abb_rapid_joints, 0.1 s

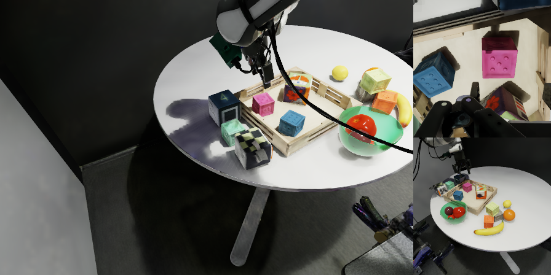R joints 34 52 -25 -80 8 124 111, 696 135 131, -2 -26 -97, 99 -13 2, 72. Camera 146 536 582, 65 -24 -72, -42 -90 -8
MoveAbsJ [34.2,52.5,-25.1,-80.1,8.2,123.7,110.8], vmax, fine, tool0;
g_MoveTo 71.7;

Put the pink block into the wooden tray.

MoveAbsJ [34.6,51.8,-25.3,-81.9,7.8,124.1,110.5], vmax, fine, tool0;
g_MoveTo 71.3;
